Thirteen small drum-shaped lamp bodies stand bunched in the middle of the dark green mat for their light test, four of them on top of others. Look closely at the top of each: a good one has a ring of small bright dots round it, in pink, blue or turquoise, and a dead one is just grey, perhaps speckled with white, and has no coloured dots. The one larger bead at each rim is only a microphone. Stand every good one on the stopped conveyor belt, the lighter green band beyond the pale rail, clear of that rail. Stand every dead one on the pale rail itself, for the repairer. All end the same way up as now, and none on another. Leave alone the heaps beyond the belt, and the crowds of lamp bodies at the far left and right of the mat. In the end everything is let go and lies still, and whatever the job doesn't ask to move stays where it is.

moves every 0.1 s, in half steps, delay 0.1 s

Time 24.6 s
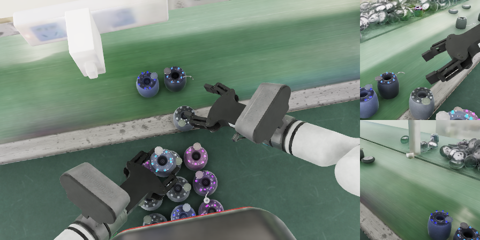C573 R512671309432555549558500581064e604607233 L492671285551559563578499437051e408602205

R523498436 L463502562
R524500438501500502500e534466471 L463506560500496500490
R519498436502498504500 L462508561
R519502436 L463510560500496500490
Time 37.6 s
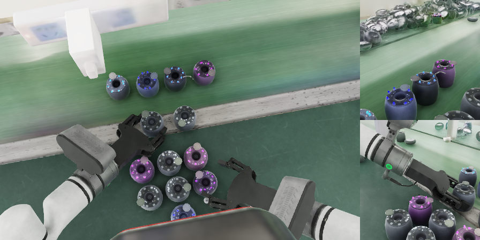C573 R518677273429558540549499587064e614595220 L488686306554549569579500439051e424614210

R498510488 L505510506
R497508490 L505508506
R496504493 L505502504
R498502496 L504500503
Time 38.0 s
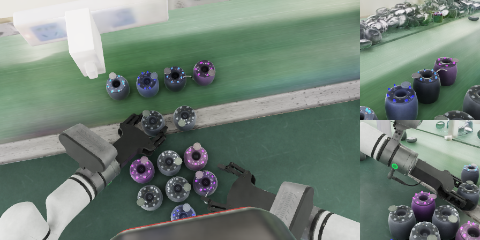C573 R518679272429558540549499587064e613596219 L488688307554549569579500439051e426614211

hold
hold
hold
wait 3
R493518504 L502500499500500500515
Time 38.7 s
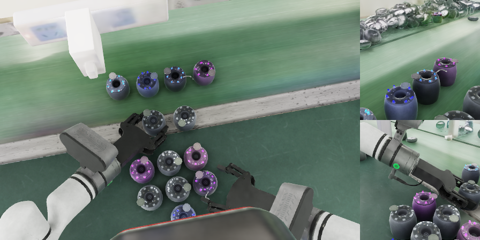C573 R518679271429558540549500587064e612597220 L489688307554549569579500438051e426615212

R486536507 L502500499500500500515
R480542508 L500500500500500500512
R478540509
R482530509 L495490496
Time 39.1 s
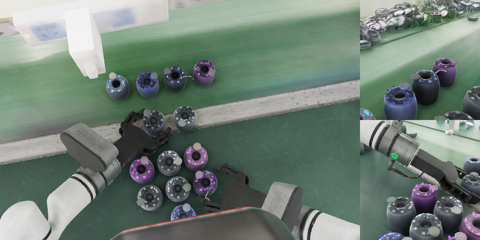C573 R515687273430559540549500587064e610601222 L489688307554549569579500438064e425614211

R486518507 L491478491
R491506505500500500491 L485478485
R497502499500500500491 L481482485499496503500
R498498501500500500482 L484482482
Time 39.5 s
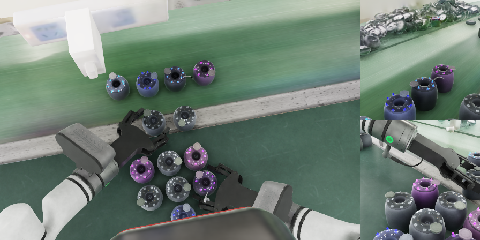C573 R513690273429559539549500587057e607603224 L488683306554548569579501438064e422612209

R500500500500500500482 L487482480
R516480496500500500482 L486484478496498502500
R529460491500502500482 L486486478
R543456509499504498491 L487488475496498502500
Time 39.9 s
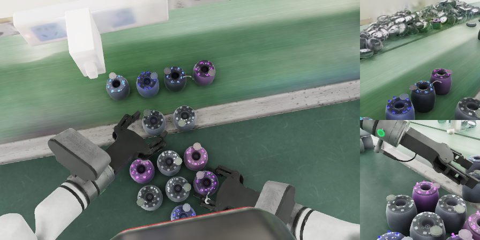C573 R515685273429558540549500587052e610600223 L487678302553548569579501439064e418610205

R551458528499506498491 L489490474496496502500
R534472525500504500491 L491494482
R525484534499504498490 L492498480
R523482553500506500490 L493494474496498502500
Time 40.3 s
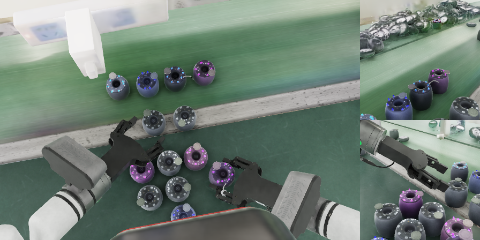C573 R522680278431559541552501586052e615594225 L485676298552549570580500440064e415607202

R524480571502506499490 L495492469
R521488570502504499490 L493494470497498504500
R516490573502504499490 L494500467496498505500
R516494573502506499490 L497498468
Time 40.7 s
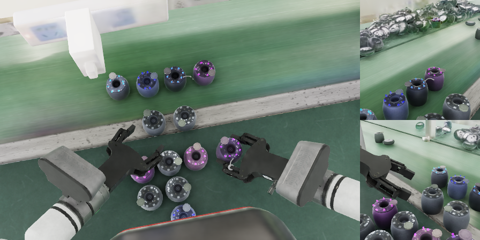C573 R527677292433559545555500583052e617593233 L486674292551551569581500441064e414605197

R514496574500506500490 L493500470496498502500
R514500574500506500490 L496502466
R512498575502504499490 L498502465496498502500
R511500573502504499490 L498502465496498502500
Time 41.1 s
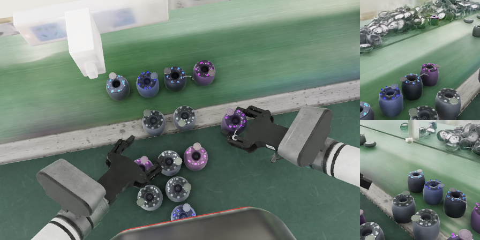C573 R529677306435559548559500581052e616592243 L485673286550553569581500442064e414604192

R509504574502506499490 L497504468497498504500
R508506572501506502490 L497506468496498505500
R505508570501506502490 L499504467
R506508571 L499504467496498502500
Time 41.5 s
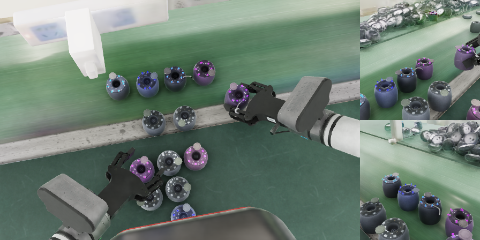C573 R532679319437559550562500578052e614591253 L486673281548554569582501442064e415602188

R501512563501504502490 L498508465
R501512558 L499506467496498502500
R495518550501504502490 L497510459496496502500
R495520546 L499510455
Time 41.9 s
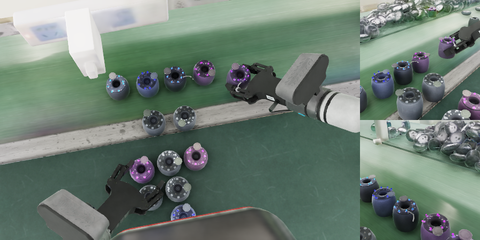C573 R534682331439559552565500576052e608591263 L485674275547556568582501443064e417600182

R490520532 L498510461496496500500
R491518525500500500490 L498508470
R490514519 L498510474498498501500
R491514514500500500490 L497512477
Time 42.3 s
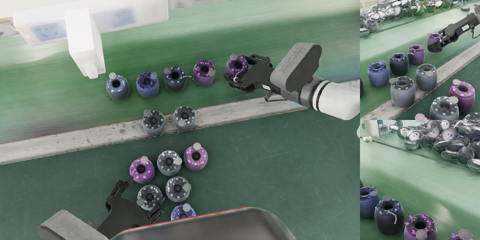C573 R534686338440559553566500575052e602593269 L485676268545557568583500445064e422598174

R494512510e486516498 L498508483498496501500
R494508505e490516494 L500504487
R496510505 L498506488
R497514504500502500490 L498506488
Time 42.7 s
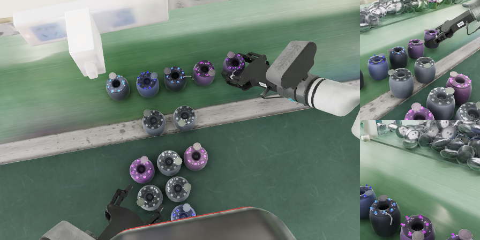C573 R533689340440559554567500575052e598595269 L485677264544558569584501446064e426597170

R494512505 L495510487498498501500
R493508504 L499506489
R495504503 L499504494
R494500501
